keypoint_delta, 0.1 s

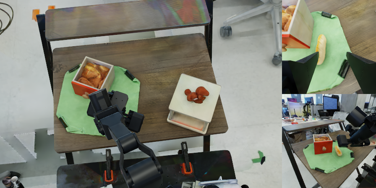R -76 1140 538, 12 79 60, 94 10 -32, 61. Camera 1204, 0 88 47, 100 0 0

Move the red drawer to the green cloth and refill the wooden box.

R457503497497495502489500506
